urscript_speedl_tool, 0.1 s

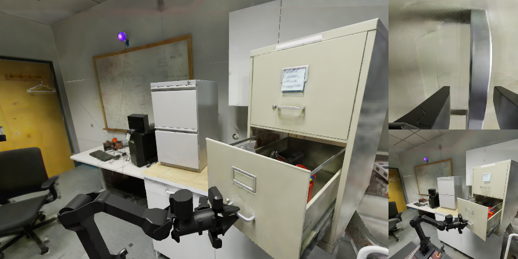R 119 395 443, 97 3 24, 3 -100 1, 26. Camera 614, -1 24 97, 100 5 0

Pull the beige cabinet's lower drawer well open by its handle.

speedl(in_tool([-0.001, -0.003, -0.069, 0.00, 0.00, 0.00]), a=5)
rq_move(77)
